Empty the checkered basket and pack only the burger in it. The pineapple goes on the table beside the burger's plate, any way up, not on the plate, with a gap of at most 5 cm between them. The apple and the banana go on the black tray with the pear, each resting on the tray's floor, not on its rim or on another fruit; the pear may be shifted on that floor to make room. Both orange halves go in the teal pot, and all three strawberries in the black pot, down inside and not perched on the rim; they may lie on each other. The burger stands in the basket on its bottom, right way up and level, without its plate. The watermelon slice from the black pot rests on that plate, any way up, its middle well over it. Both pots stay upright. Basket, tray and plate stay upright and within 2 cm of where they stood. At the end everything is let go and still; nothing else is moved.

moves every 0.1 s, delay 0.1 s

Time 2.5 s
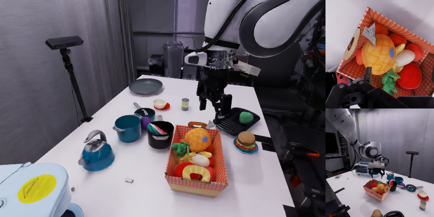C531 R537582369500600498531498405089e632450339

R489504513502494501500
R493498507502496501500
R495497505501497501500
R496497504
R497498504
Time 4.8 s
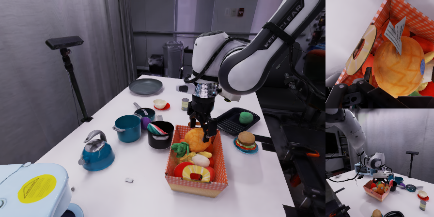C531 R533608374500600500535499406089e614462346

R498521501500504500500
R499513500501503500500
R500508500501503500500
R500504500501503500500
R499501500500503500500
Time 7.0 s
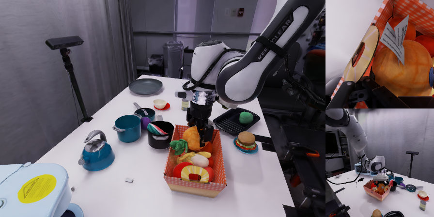C531 R531610375498600500531501405076e612464347

R507489497
R506491497
R505494498
R504497498
R504500498
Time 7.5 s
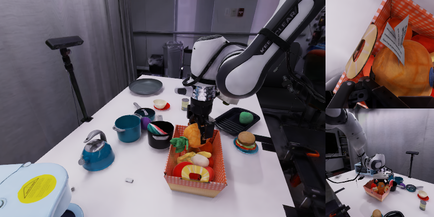C531 R532607374500600500531500405076e613462346

R504502499
R503502499
hold
hold
hold
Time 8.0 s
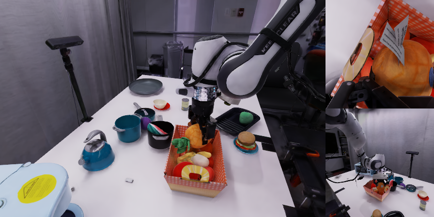C531 R533607374501600499531499405076e614462346

R498499501
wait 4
R501487500
R503474499
R518461496501503501490
R535454493502505500490
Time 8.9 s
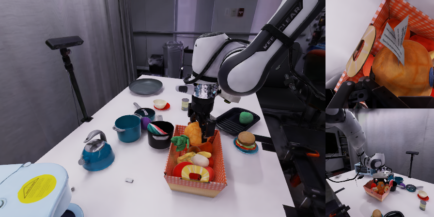C531 R533603374499600500531501405076e617459345

R549464489503508500490
R557477487504511500490
R559489487505511500490
R557499489506511501490
R554503490506511502490
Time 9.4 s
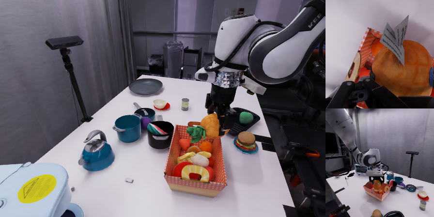C531 R550595370498600503520504402076e631450340

R552504491506511503490
R537501494504507502490
R535502494504507502490
R535504494504507503490
R539508494505508503490
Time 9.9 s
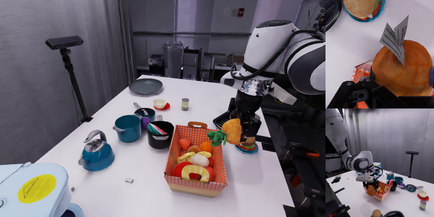C531 R566598367498600508508508401076e640447337

R530506495504506502490
R530509495504506502490
R529513496504507503490
R534518496504508503490
R526514498503507503490
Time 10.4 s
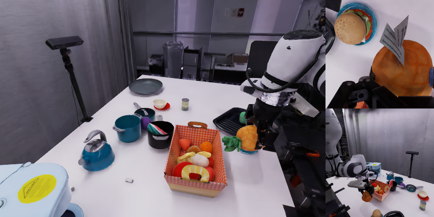C531 R579603363497599513500513401076e643446338

R523520499502506502490
R520526501503506502490
R522534501503507502490
R517544502502506501490
R509551505501504500490e425536522
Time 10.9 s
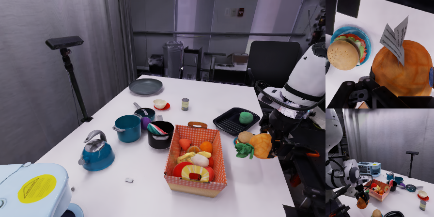C531 R589609360494599516494515401076e640448341

R500550508e426538521
R496549509e431539522
R493540509
R490529507
R489518506
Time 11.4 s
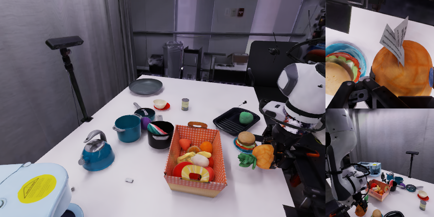C531 R593622360496598517491517402076e624455347

R490511507
R491507507500500501514
R492506508500500501513
R495506506500499501513
R498505503500499500507
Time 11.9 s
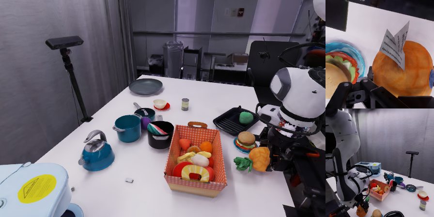C531 R591624361495598517490516402089e621458348

R501497499
R503489497
R503476496
R504463495
R505445494
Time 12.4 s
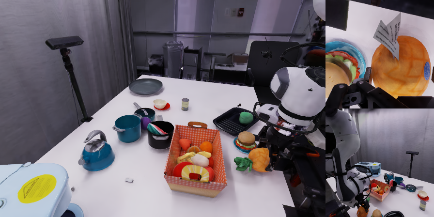C531 R591621361496599516489516402089e625455346

R507432492
R511427495501498500488e626458470
R515427496502498499488e633467472
R518443493501497498490e609478478
R519462489500497499500
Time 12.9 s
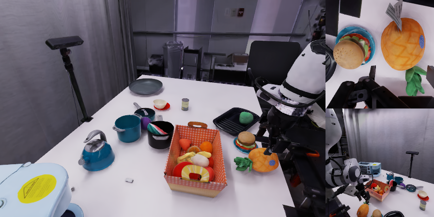C531 R587601363494598518488517402076e647446339

R519481489499497498500
R517494492499498497500
R514499495499498496500
R511500497499498496500
R508500497
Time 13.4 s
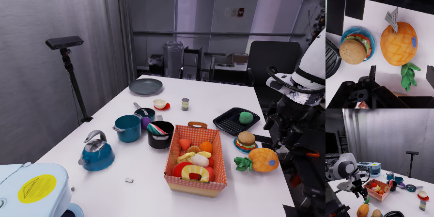C531 R590597360494598517490516402076e662443336

R504499498
R502498499
hold
hold
hold
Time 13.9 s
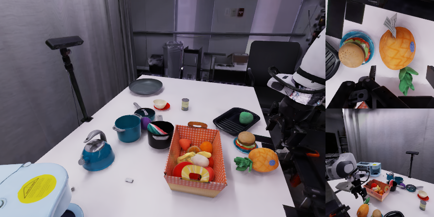C531 R591597360496599516491516402076e663443336

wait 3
R496500503501501500500e495500500
R487498511501502499500e487500500
R472495521502504498500e474501499
R453492531503505497500e459502500
R435492534502506496500e442505500
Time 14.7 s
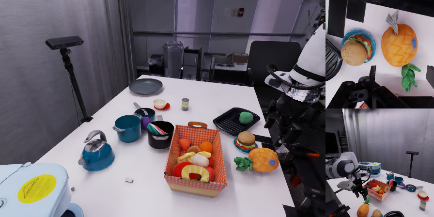C531 R587594363496599516487516402076e661444336

R421496530500506496500e427509502
R411503519497505496500e416514504
R406510505493504496500e412520506
R405516491490503496500e412525508
R408521479488503497500e417528509
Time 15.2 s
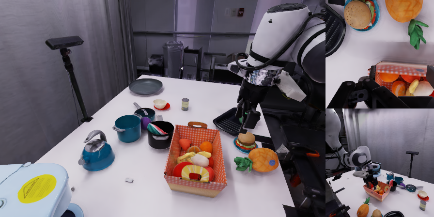C531 R559588367498599510480510402076e644446336

R417522473487502498500e426529510
R431523474487501499500e438528510
R450521482490501499500e453523510
R469518493494500498500e467517509
R482515500497500498500
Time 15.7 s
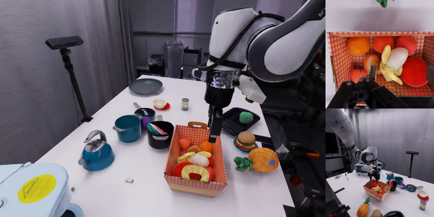C531 R538591357498600497479496402076e628451337

R490513503
R493511503
R494511502
R494511502
R494510502
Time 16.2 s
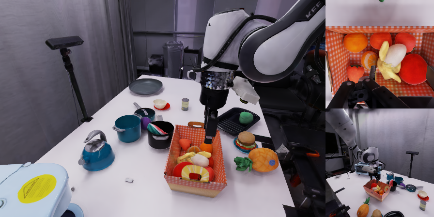C531 R535592357499600495479495402076e625453338

R496508502
R497505501
R499502500
hold
R501498500
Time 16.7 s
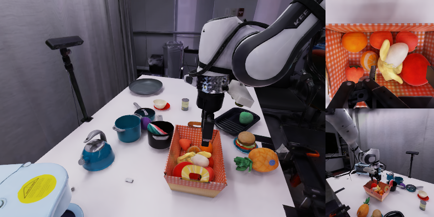C531 R534595358500600494479494402076e622455339

R501497500
R501497500
R502498500
R502498500
R502498500
R502498500
R502498500
R501510500
R500522500
R500537500
R499550500
R497551499
R497551499
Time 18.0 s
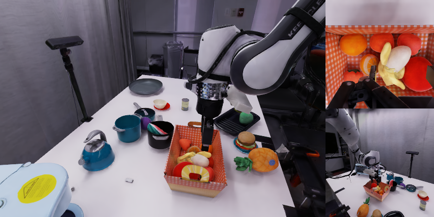C531 R535603358501600494479495402076e618458340

R496548498
R495540499
R494535499
R493525499
R492517500
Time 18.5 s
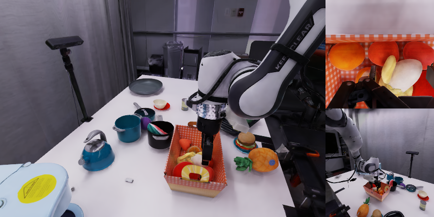C531 R536616357501600495479495402076e611463342

R492511500
R492508501
R492508501
R494508500
R496508500
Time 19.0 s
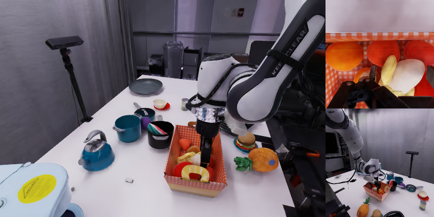C531 R535617357500600495478495402076e609465342

R498506500
R500502501500500500460
R500499501500500500460
R501498500500500500460
R502498501500500500460
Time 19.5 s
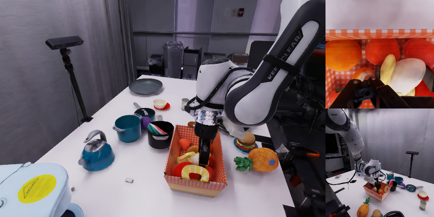C531 R534619357499600495479495402058e607466342

R503498501500500500460
R504498501500500500460
R505493502501501503460
R506488504502502507460
R505483505502503510490
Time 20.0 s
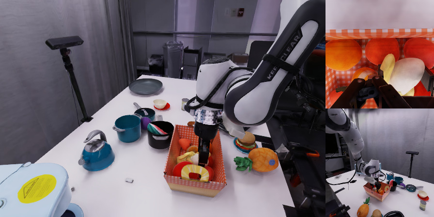C531 R534619357498600495478495403057e608466343

R506478506502503512490
R505476505502503511490
R503475505502503510490
R504480501502502507490
R504485498501501504490
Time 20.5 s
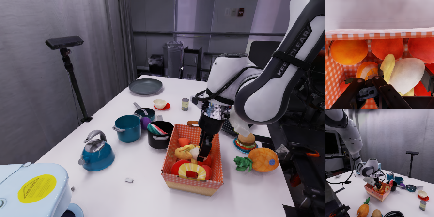C531 R533615361485599498475494403056e611463344

R505490496
R505493495
R505494496
R505494496
R505494497
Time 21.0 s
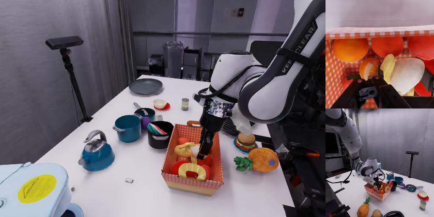C531 R533613361482598499474494404056e613462343

R504495498
R502497499
hold
hold
hold
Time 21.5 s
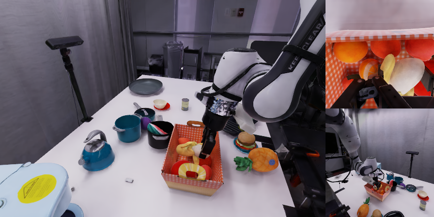C531 R534611360482598499474494404056e616460343

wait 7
R499488500
R500474499
R501453504499499500490
R505435509498498499490
R517440519496496498490
R527451527493494497490
